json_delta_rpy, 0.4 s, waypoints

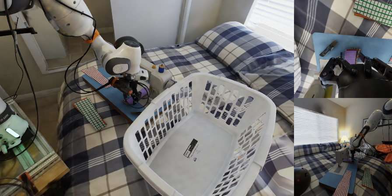R 516 -237 90, -7 5 -100, -2 100 5, 66. Camera 91 -713 732, 55 45 -70, 65 -76 2

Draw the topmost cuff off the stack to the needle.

{"arm": {"position": {"x": -1.4, "y": -0.1, "z": 1.9}, "rotation": {"roll": -0.3, "pitch": -0.1, "yaw": -0.4}}}
